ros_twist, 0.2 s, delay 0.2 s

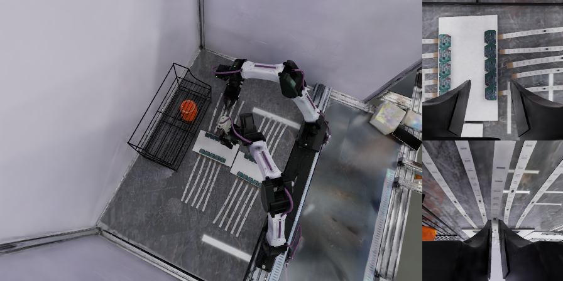R 443 -243 44, -2 24 -97, -100 -8 0, 8. L 391 -68 74, 75 3 -66, 3 -100 -1, 58. Camera 305 291 1142, 12 -28 -95, -91 -42 1

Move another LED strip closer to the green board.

right_twist: {linear: {x: 0.002, y: 0.001, z: 0.001}, angular: {x: 0.00, y: 0.00, z: 0.00}}
right_gripper: {position: 0.000}
left_twist: {linear: {x: 0.000, y: 0.000, z: 0.000}, angular: {x: 0.00, y: 0.00, z: 0.00}}
left_gripper: {position: 0.060}
